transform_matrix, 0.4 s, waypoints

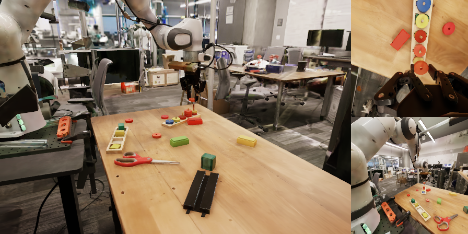R 686 95 98, 3 -1 -100, -55 83 -2, 36. Camera 329 -934 389, 24 91 -34, 97 -26 0
matrix: -0.832 -0.554 0.026 0.686 -0.554 0.832 -0.005 0.095 -0.019 -0.019 -1.000 0.098; gripper: 0.036

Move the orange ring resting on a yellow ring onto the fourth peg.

matrix: -0.834 -0.552 -0.007 0.650 -0.552 0.834 0.001 0.079 0.005 0.005 -1.000 0.092; gripper: 0.024
